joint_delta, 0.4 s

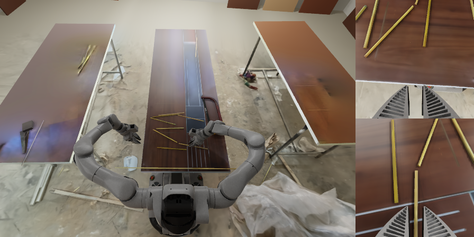R joints 15 -51 -124 -101 59 -30 31, 509 -108 29, 8 40 -91, 98 -19 0, 24. L joints -24 66 134 -84 -41 3 -59, 508 299 77, 3 -42 -91, -100 -8 1, 25. Camera -179 18 1380, 57 -1 -82, 0 -100 2

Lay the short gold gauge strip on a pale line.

R499499498502499501501502 L500500500500500500500502
